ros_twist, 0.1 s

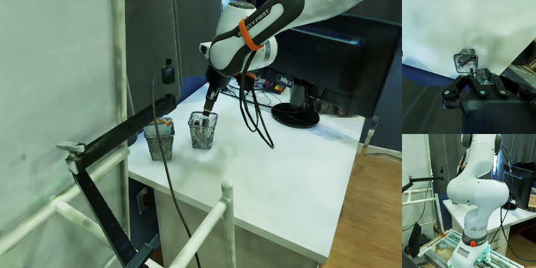R 562 469 180, 14 25 -96, -98 15 -11, 40. Camera -289 440 671, 82 5 -57, 6 -100 -1

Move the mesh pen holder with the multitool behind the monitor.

twist: {linear: {x: 0.008, y: 0.006, z: -0.025}, angular: {x: 0.04, y: -0.01, z: 0.04}}
gripper: {position: 0.040}
